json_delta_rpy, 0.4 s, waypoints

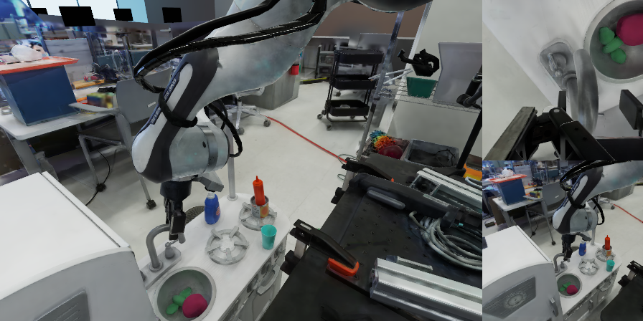R 680 187 151, 6 22 -97, -89 45 5, 57. Camera 239 421 642, 56 -65 -52, -76 -65 0

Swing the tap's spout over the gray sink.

{"arm": {"position": {"x": -21.6, "y": 14.8, "z": 1.4}, "rotation": {"roll": 0.2, "pitch": 1.7, "yaw": -6.8}, "grip": 0.64}}
